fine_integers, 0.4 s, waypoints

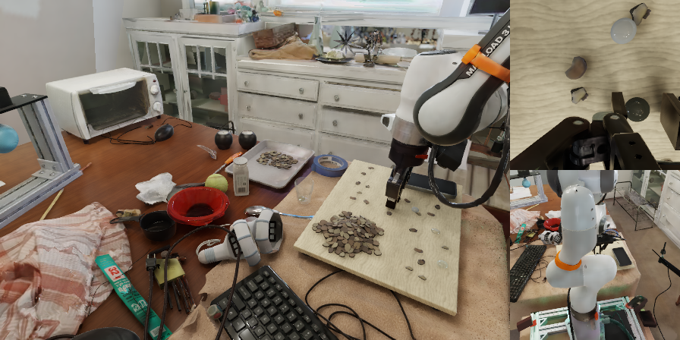R 409 -153 59, 1 -1 -100, 10 99 0, 31. Camera 382 535 501, 46 -73 -51, -85 -53 0
40900,-15268,5851,1645,31311,-78,3107

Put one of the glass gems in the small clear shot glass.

41198,-15490,5311,1283,31391,-20,3084
